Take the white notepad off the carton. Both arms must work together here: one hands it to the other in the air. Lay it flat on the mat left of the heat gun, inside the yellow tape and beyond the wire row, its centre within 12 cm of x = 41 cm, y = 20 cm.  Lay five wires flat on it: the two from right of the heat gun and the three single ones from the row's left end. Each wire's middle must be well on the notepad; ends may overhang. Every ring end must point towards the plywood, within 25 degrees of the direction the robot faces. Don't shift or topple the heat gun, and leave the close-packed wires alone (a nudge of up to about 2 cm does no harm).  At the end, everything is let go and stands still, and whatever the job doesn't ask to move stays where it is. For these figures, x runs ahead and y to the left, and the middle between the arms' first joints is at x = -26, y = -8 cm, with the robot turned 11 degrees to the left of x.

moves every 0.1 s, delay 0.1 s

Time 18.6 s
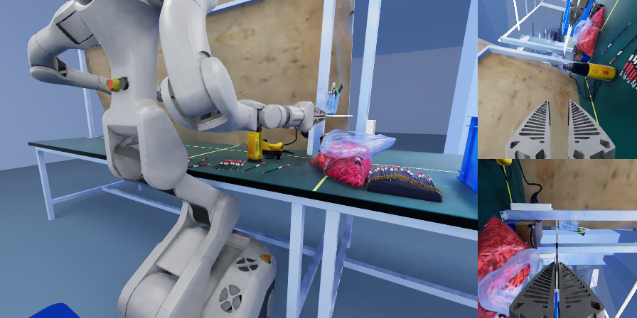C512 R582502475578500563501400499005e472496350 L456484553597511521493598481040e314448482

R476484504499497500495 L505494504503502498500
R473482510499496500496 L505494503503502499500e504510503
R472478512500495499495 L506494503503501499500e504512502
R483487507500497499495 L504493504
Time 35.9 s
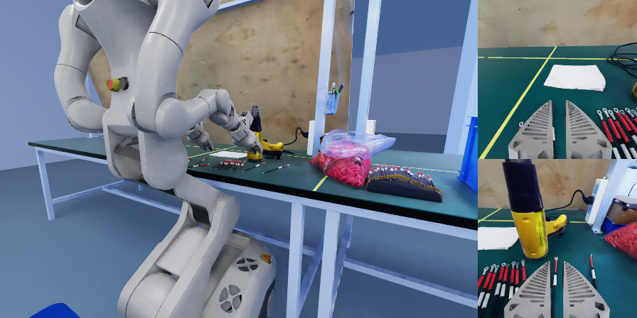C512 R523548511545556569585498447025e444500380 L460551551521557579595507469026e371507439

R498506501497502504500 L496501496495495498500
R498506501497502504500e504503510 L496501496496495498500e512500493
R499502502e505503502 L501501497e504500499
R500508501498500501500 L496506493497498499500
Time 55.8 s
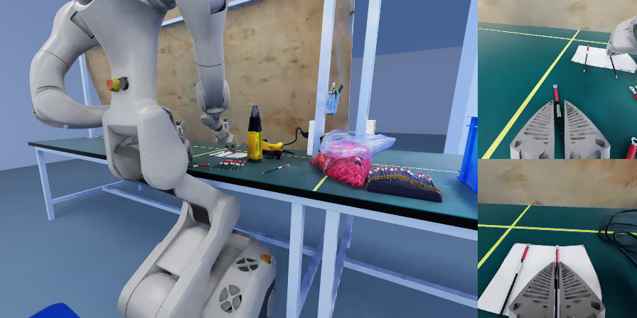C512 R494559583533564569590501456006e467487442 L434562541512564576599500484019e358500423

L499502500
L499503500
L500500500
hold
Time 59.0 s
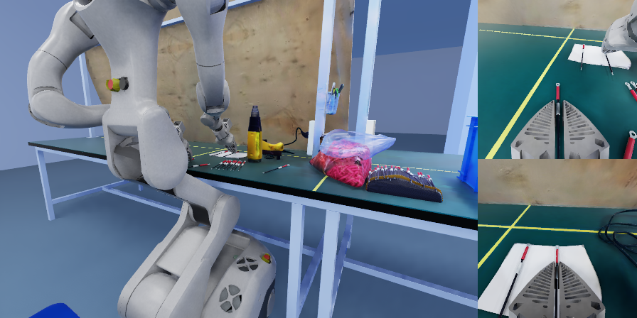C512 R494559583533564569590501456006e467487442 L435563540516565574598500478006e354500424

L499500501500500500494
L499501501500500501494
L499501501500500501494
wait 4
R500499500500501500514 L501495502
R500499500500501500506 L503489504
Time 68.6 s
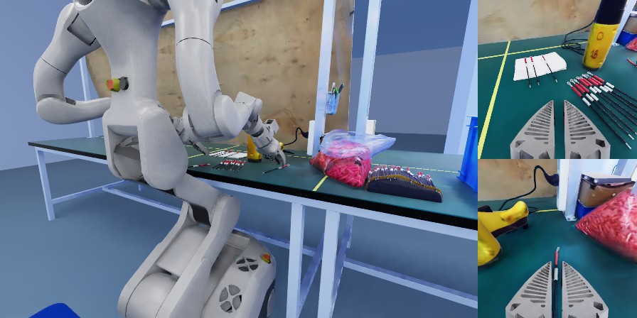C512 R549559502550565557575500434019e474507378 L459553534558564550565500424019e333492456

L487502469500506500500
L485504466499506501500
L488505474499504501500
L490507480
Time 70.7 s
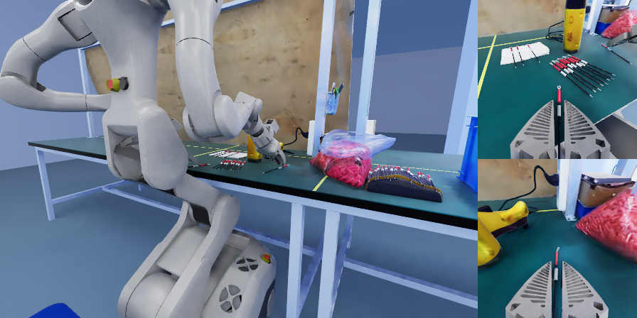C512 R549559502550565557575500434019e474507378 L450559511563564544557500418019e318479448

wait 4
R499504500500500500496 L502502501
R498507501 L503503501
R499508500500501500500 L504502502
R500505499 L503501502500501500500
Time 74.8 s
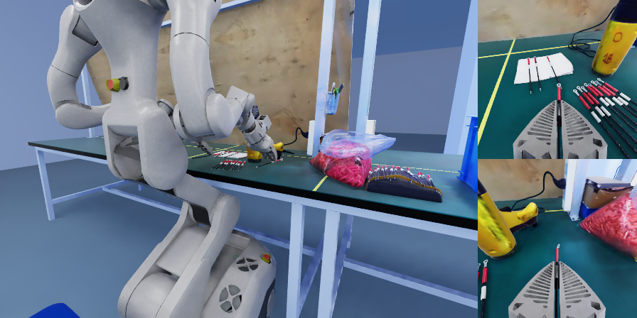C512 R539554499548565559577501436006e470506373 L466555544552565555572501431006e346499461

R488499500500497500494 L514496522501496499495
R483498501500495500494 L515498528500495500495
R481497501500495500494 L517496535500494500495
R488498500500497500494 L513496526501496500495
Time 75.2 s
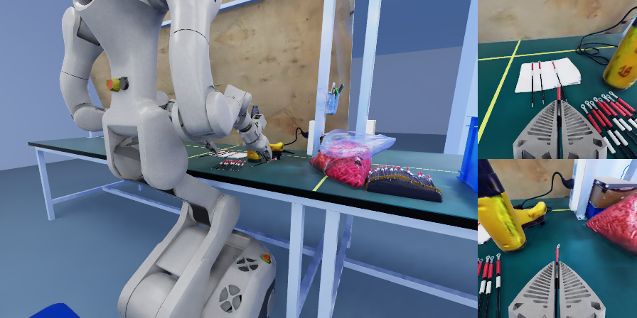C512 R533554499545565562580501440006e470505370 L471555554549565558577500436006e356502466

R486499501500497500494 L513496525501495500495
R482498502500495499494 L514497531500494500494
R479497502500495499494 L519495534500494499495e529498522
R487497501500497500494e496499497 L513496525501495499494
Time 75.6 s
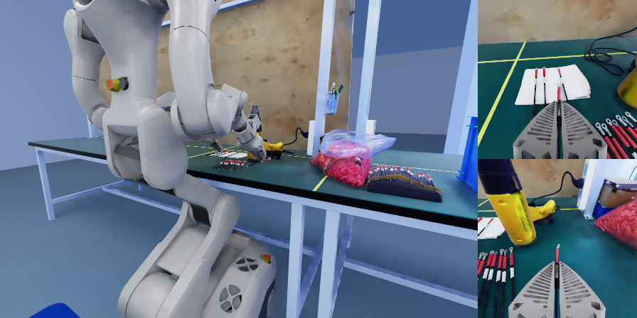C512 R525554500541565564584500446006e470504368 L477555567543565562582500443006e368503473

R485497504500496500494 L514495526501495499494
R480497506500495500494 L516498530501495500494
R475497508500494500494 L519496535501494500494
R485497505500496499494 L513496525501496499494
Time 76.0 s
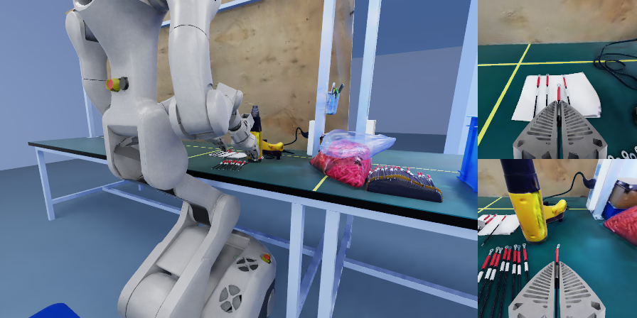C512 R517553502537565567587501451006e469504367 L482556578538565565586501449006e377502479

R483497511500495499494 L511497518
R475497518500493500494 L508502515501498500495
R472497521500493500494 L508503516
R484497514500496499494 L506501510
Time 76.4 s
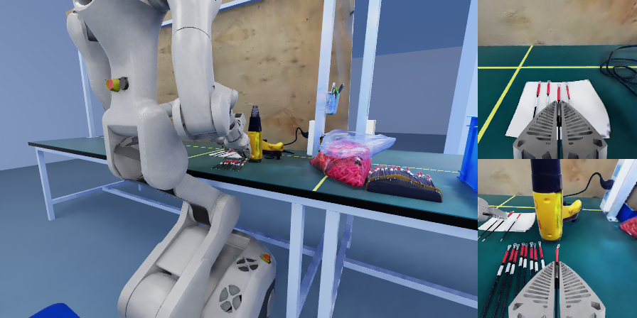C512 R507553508530565570591501459006e470505369 L486557584537565567587501451006e382500484

R487498517500496499494 L505502509
R483499524500495500494 L506505509
R480498530501495500494 L506506511
R487497522501497499494e497503519 L505503508
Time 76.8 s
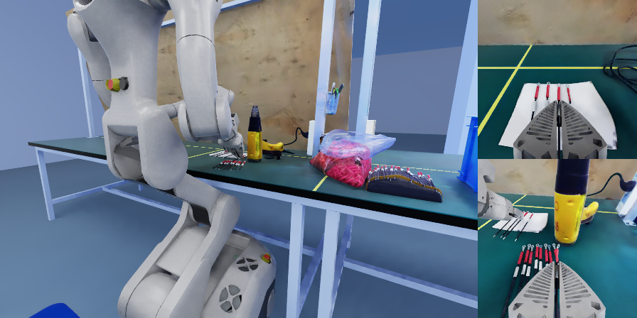C512 R499553516526565571594501465006e470506375 L488560587537565567587501451006e384499486

R494497516 L504501506
R494498514500498500494 L503501505
R492499524 L502499504
R490499533500498500494 L502498502
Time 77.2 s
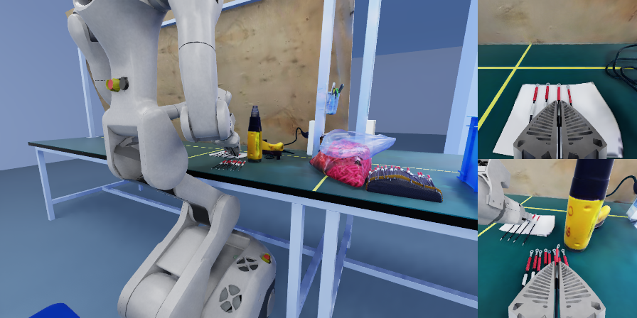C512 R496553523524565572595501468006e470507382 L488561589537565567587501451006e385498487

R495497524 L501498502
R500496525 L501498501500500500514
R499499532 L501497502500500500511
R499497538500501500494 L500498501500500500508
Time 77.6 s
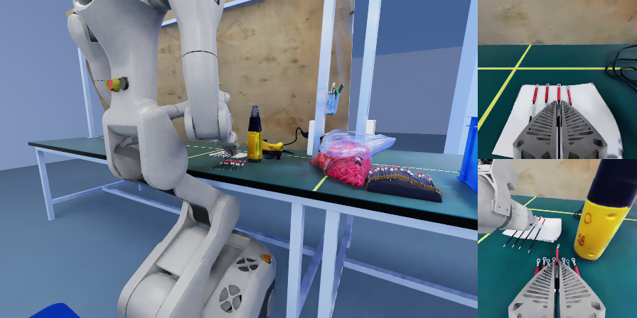C512 R494553532523565572595501469006e469507391 L489560589537565567587500451011e386498487

R500496525
R502495526501502500494 L494490495
R505498532501503499494 L489480491
R505496539501503499494 L487477488
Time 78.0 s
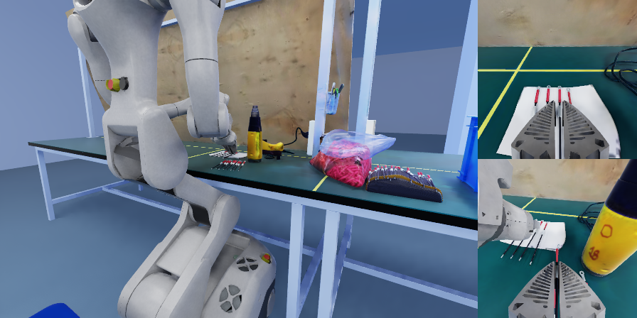C512 R494554543525566571594500467006e468506403 L488557588537564567587500451015e385498487

R503495526 L491488491
R503494522501502500494 L483491498
R504497523 L472489502
R504496527501502500494 L467486504500499500500
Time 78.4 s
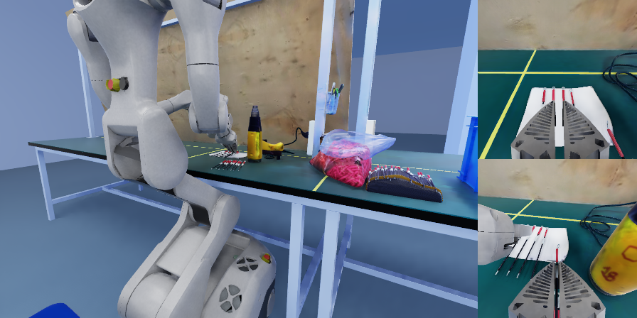C512 R495554553527565571593500464006e467504413 L481550587537564567588500452015e381500484

R503495519 L480493500
R502495516 L479494501500500500507
R503497517501502500494 L471491503500500500507
R503497519 L466489505
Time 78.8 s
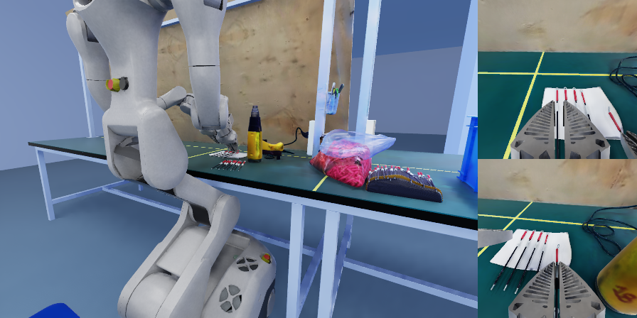C512 R496554561529565570592501462006e467501420 L469544589536564568588500453021e373500483

R502496513 L479494502e481495504
R503496513 L478493502e479494505
R503497515500501500494 L469489506
R504497516501502500494 L464488507
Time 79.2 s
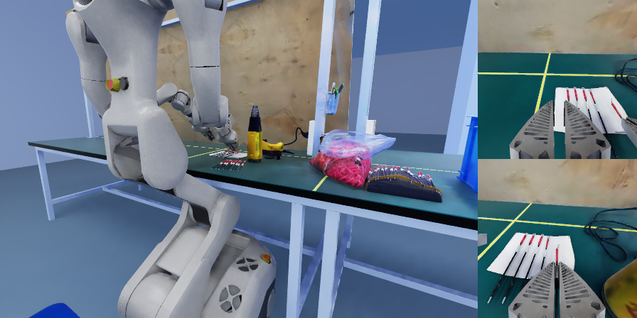C512 R496554565529565570592501461006e467499424 L460541590537564568588500453021e366499484

R504496511 L480494502
R504497508 L486496500499500501505
R504498508e507497508 L485495500499500500505e483492505
R506502514500502499494e508493514 L489497501e482490507
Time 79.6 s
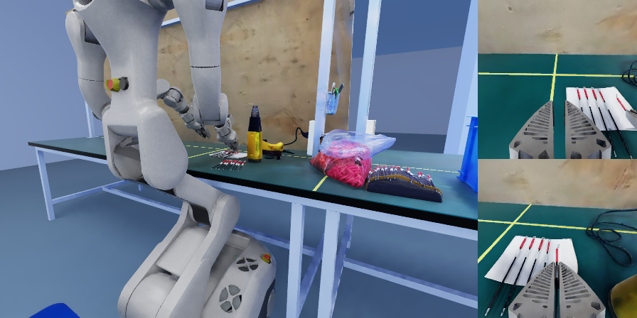C512 R496554570530565570592501460006e467497429 L451538591537565567588499453025e359497484

R508506517 L492499504
R507504518501502500494
R503502515
R503501512501502500494 Le492494506
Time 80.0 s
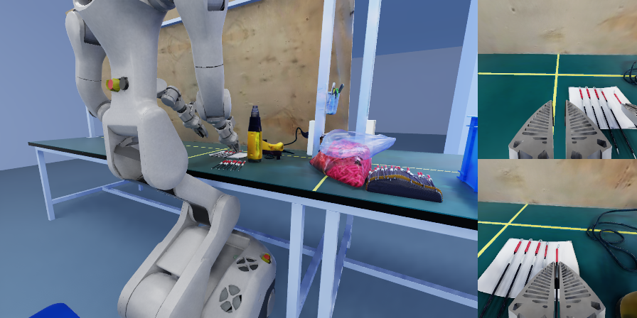C512 R499557575532565569591500458006e469494434 L449537592536564568588500453025e356495485

R503500510 Le491492507
R503499508e507495508 L497499503
R503499507e509497506
R506500505
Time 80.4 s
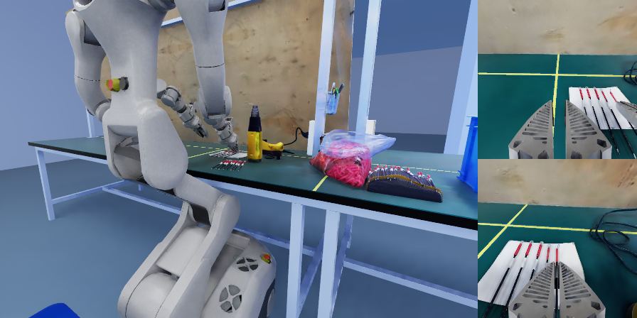C512 R499558578533565569590500457006e469492437 L449537593536564568588500453025e354494486

R505501505 Le491492507
R502502505500501501494 Le490490508
R501501506 L496498503
R500499505
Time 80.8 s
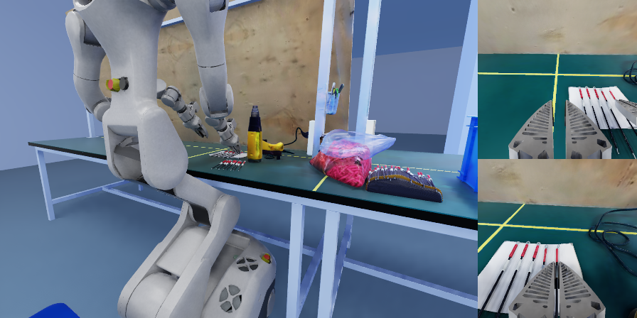C512 R501560579534565568590499456006e470491438 L449537592536564568588500453025e352492488

R500498503
R500498502e506500501
R500498502e506500501
R505498500
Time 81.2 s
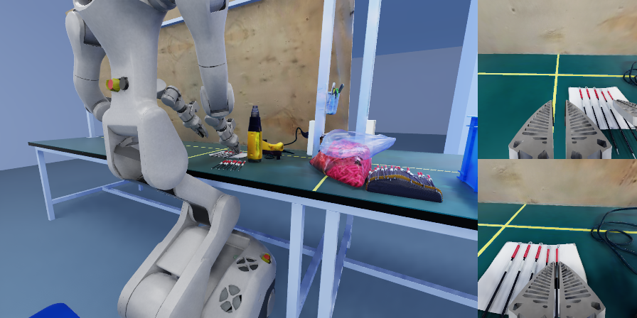C512 R500560580533565569590501456006e471491439 L449537592536564568588500453025e352492488

hold
hold
hold
hold
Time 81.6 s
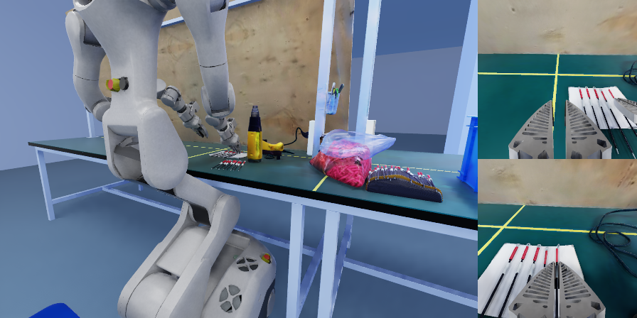C512 R501559580534565568590500456006e472491439 L449537592536564568588500453025e351491488

hold
hold
hold
hold
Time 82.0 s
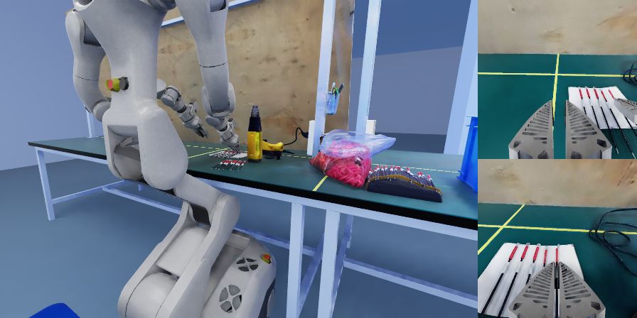C512 R501560580533565568590501456006e472491439 L449537592536564568588500453025e351491488

R499499501500500500514
R499499501500500500505
R499500500500500500508
hold
R494483489500500500505
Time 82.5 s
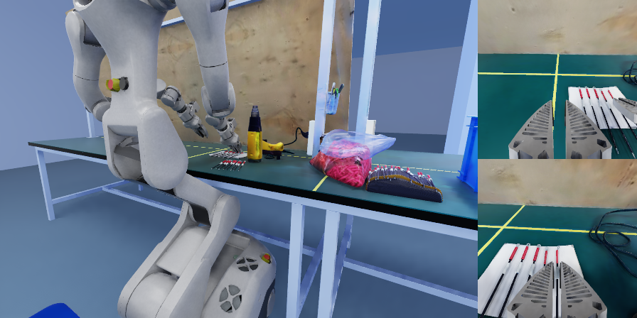C512 R501559580534565568590500456014e472491438 L449537592536564568588500453025e351491488

R489464478
R486459469500500500530
R486460466500500500529
R490475476499500501519
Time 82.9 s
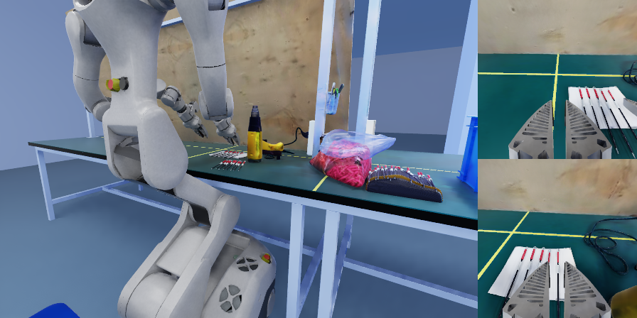C512 R495542570534564569590500456043e469495432 L449537592536564568588500453025e351491488

R496489487499500501508e485501494
R499497495e488500497
R498501497
R502501499
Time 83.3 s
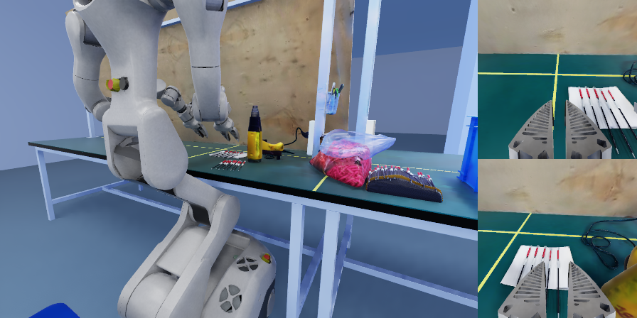C512 R493539567533565569590501456049e466497429 L449537592536564568588500453025e351491488

R503500499
R503500499
R504500499
R503500499
hold
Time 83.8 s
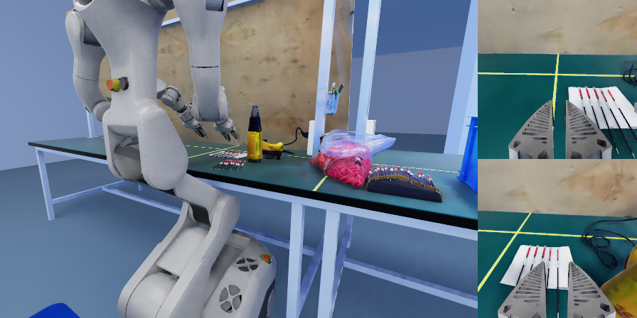C512 R494539567533565568590501456049e466497429 L449537592536564568588500453025e351491488

hold
hold
hold
hold
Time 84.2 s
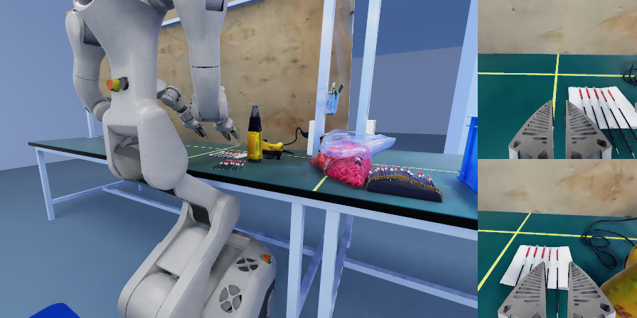C512 R494539566533565568590501456049e466497429 L449537592536564568588500453025e351491488

hold
hold
hold
hold
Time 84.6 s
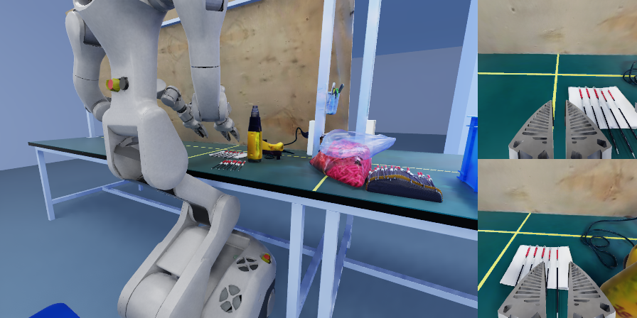C512 R494539566533565568590501456049e466497429 L449537592536564568588500453025e351491488

hold
hold
hold
hold
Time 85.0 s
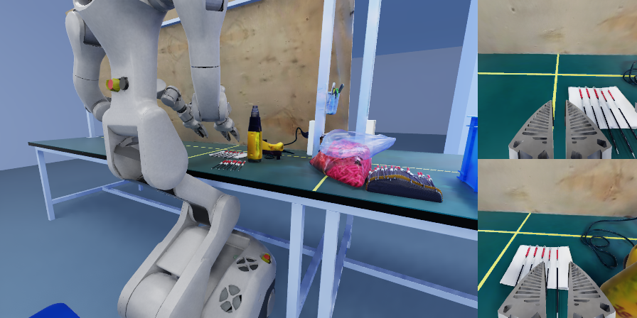C512 R494539566533565568590501456049e466497429 L449537592536564568588500453025e351491488

done
